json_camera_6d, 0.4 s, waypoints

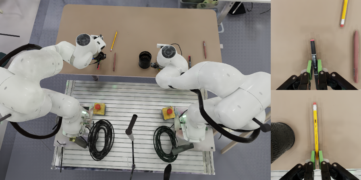R 164 -150 1191, 0 11 99, 100 3 -1, 6. L -254 -212 1210, 1 11 99, 100 3 -2, 10. Camera 1116, 0 -31 -95
{"right": {"position": [0.164, -0.150, 1.191], "rotation": [0.035, -0.994, 0.107, 0.999, 0.034, -0.008], "gripper": 0.006}, "left": {"position": [-0.254, -0.212, 1.210], "rotation": [0.034, -0.993, 0.113, 0.999, 0.033, -0.015], "gripper": 0.010}}

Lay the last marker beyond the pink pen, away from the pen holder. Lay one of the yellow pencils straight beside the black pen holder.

{"right": {"position": [0.163, -0.146, 1.202], "rotation": [0.035, -0.994, 0.104, 0.999, 0.034, -0.011], "gripper": 0.000}, "left": {"position": [-0.255, -0.209, 1.221], "rotation": [0.036, -0.993, 0.111, 0.999, 0.035, -0.015], "gripper": 0.000}}
